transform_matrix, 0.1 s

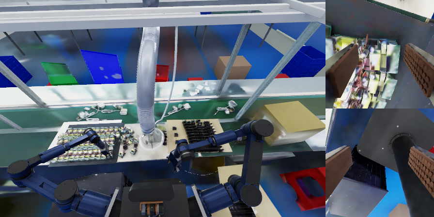R 210 -103 179, -9 16 -98, -86 -51 0, 63. L 379 426 61, 8 2 -100, -95 -28 -9, 53. Camera -82 -44 1189, 65 -1 -76, -4 -100 -2
right matrix: 0.499 -0.862 -0.095 0.210 -0.846 -0.508 0.161 -0.103 -0.187 0.000 -0.982 0.179; gripper: 0.063
left matrix: 0.285 -0.955 0.084 0.379 -0.959 -0.284 0.022 0.426 0.003 -0.087 -0.996 0.061; gripper: 0.053

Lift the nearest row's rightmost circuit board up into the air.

right gripper: 0.064
left matrix: 0.279 -0.957 0.084 0.379 -0.960 -0.278 0.021 0.426 0.003 -0.086 -0.996 0.058
